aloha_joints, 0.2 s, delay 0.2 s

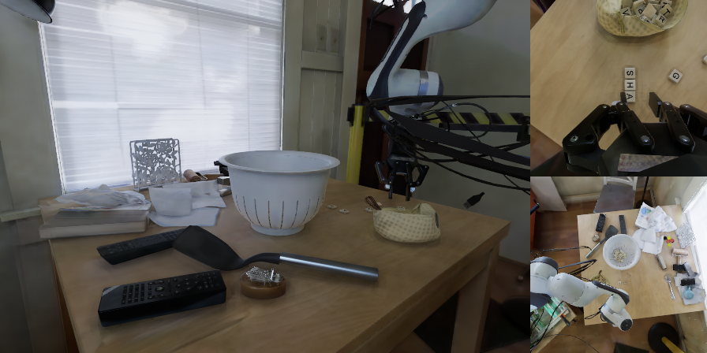R joints -29 43 -30 -104 39 116 10, 354 -426 36, 3 39 -92, 100 -1 3, 40. Camera 503 455 275, 24 -94 -23, -97 -25 1
[-0.511, 0.750, -0.516, -1.808, 0.679, 2.026, 0.181, 0.45]

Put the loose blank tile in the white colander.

[-0.371, 0.682, -0.557, -1.894, 0.578, 2.217, 0.151, 0.39]
